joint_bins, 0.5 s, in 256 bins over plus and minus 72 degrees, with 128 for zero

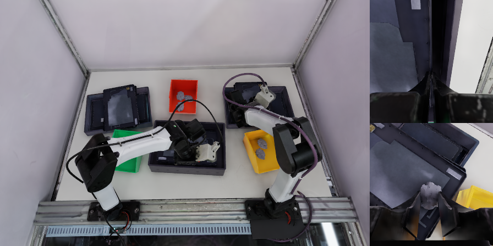R joints 21 101 62 -28 57 62, 383 -297 88, 50 -71 -50, -81 -58 1, 30. L joints -56 99 71 -50 9 38, 178 30 73, -3 -26 -97, -100 9 0, 2. Camera -174 -1 953, 52 3 -85, -1 -100 -3

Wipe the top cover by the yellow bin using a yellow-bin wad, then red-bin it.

128 128 128 128 128 128 35 128 128 128 128 127 127 52
